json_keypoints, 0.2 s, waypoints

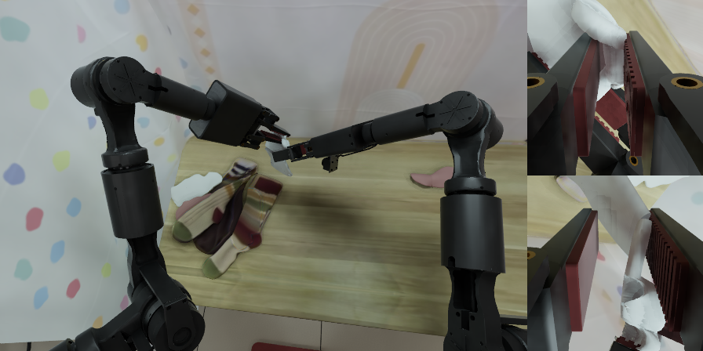R 598 86 184, 15 74 -66, -59 60 54, 24. L 621 93 227, 32 -47 -82, 61 -56 56, 12. Camera 246 18 807, 42 15 -89, 12 -99 -11
{"right": {"points": [580.0, -2.7, 263.5, 610.7, 72.3, 172.2, 584.8, 98.9, 196.0]}, "left": {"points": [582.5, 148.9, 325.5, 631.0, 83.7, 235.8, 611.6, 101.3, 218.1]}}

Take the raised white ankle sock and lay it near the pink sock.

{"right": {"points": [578.5, -3.4, 262.3, 604.0, 78.1, 177.4, 592.4, 90.4, 188.0]}, "left": {"points": [581.0, 147.5, 326.4, 625.7, 86.7, 232.6, 613.2, 97.8, 221.6]}}
